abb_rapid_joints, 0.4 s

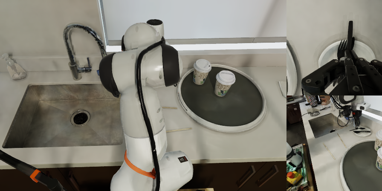R joints 20 23 -26 -110 11 133 14, 627 -52 60, 3 -3 -100, 44 90 -1, 7. Camera -241 36 913, 65 -2 -76, -4 -100 0
MoveAbsJ [19.8,22.6,-25.8,-110.4,10.8,133.2,14.4], vmax, fine, tool0;
g_MoveTo 6.5;

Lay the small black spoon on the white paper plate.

MoveAbsJ [17.3,30.8,-24.9,-98.2,15.3,126.5,19.5], vmax, fine, tool0;
g_MoveTo 0.0;
